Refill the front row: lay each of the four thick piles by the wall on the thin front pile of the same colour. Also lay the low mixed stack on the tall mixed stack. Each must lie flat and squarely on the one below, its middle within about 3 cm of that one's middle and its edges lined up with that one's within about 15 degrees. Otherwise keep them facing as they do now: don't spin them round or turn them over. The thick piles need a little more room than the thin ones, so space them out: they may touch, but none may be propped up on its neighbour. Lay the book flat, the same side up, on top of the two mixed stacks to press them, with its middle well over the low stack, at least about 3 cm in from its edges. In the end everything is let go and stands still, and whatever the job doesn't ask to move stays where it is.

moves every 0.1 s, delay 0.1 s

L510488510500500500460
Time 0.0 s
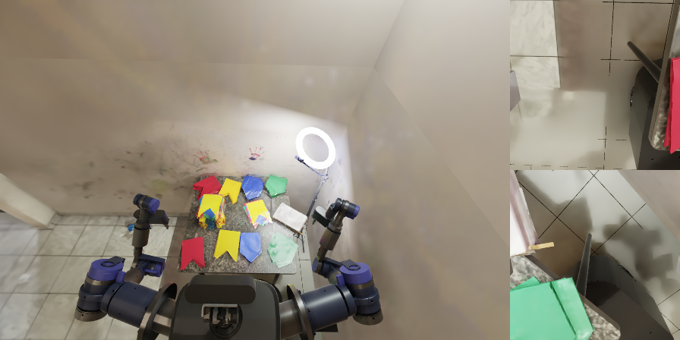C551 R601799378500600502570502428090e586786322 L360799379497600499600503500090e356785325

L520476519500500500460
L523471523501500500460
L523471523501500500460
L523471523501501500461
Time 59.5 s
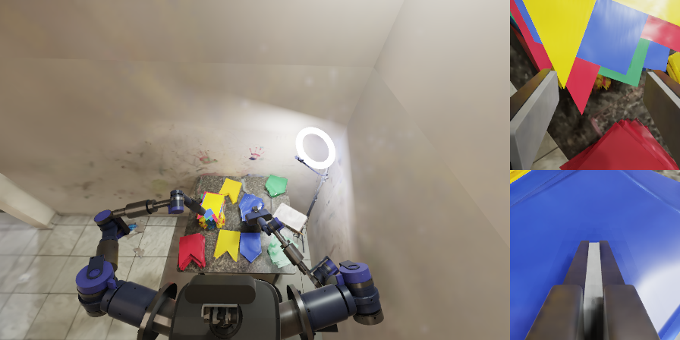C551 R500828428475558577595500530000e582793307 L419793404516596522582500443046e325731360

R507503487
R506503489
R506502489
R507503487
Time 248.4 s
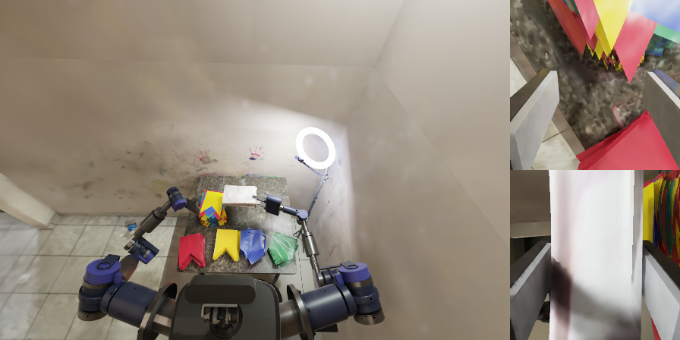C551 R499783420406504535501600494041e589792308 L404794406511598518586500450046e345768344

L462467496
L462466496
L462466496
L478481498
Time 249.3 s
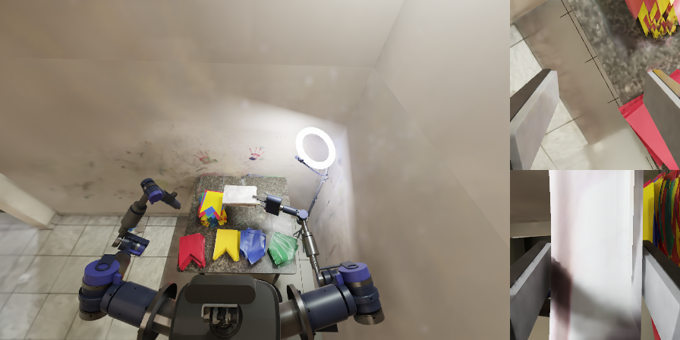C551 R499783421407504535501600494041e589792308 L385778404510598518587500450046e334762345

R491501501
R492501501500500499490
R488502502
R492501501
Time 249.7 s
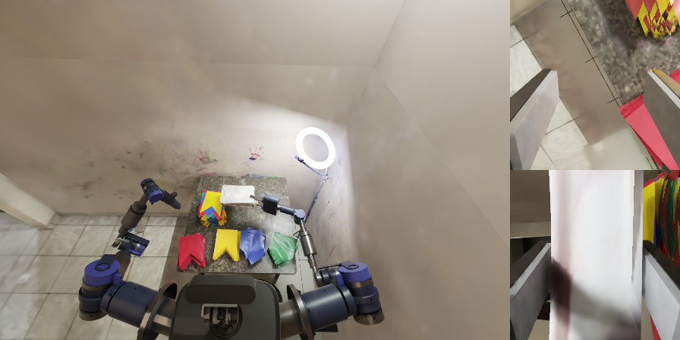C551 R494784421407504535502600494041e587792309 L385778404510598518587500450046e334762345

R492501501501500499490
R488502502
R491501501
R492501500
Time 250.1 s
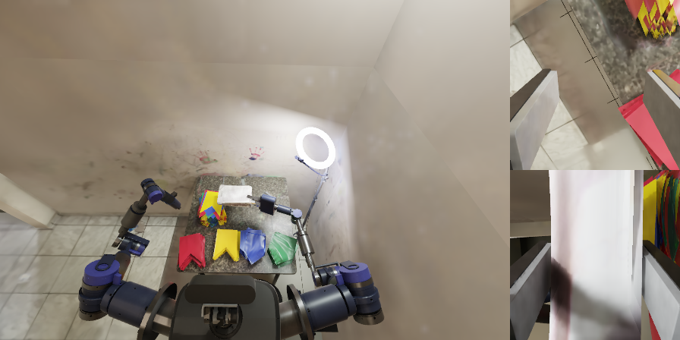C551 R490784422407505535503600494041e584792310 L385778404510598518587500450046e334762345

R488502501
R492501501
R492501501501501499490
R488502502
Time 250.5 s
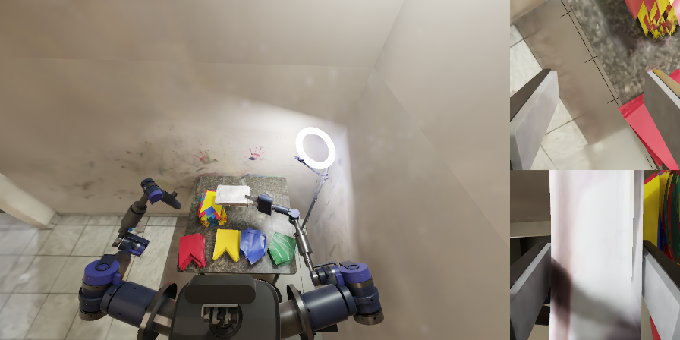C551 R486785423407505537504600495041e581791310 L385778404510598518587500450046e334762345

R492501501
R491501500
R488502502500500499490
R492501501
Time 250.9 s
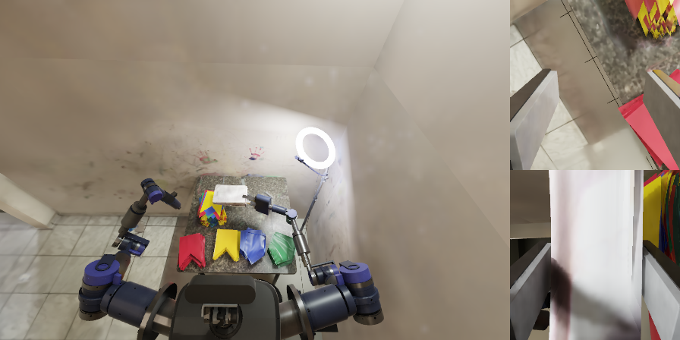C551 R482786423407506536505600496041e579791311 L385778404510598518587500450046e334762345

R492501501
R488502502501500499490
R491501501
R491501500
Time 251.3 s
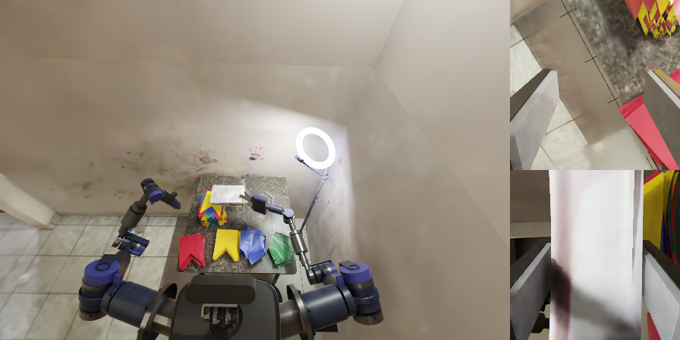C551 R478786424407507536506600496041e576790312 L385778404510598518587500450046e334762345

R488502501
R492501501
R491501501500500499490
R488501502
